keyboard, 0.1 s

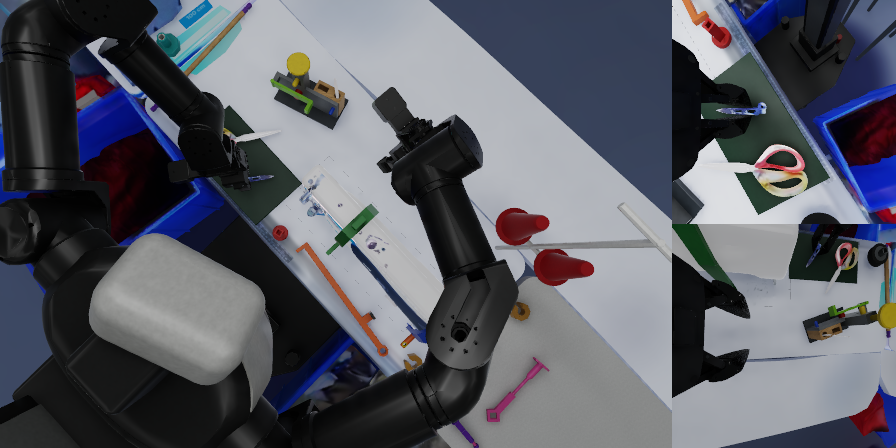R 138 934 234, -11 97 23, 77 -6 64, 61. L -242 1088 196, 1 100 0, -16 0 99, 14. Camera 1104, 0 100 7, 100 0 0

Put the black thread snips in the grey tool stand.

L> r6 x14
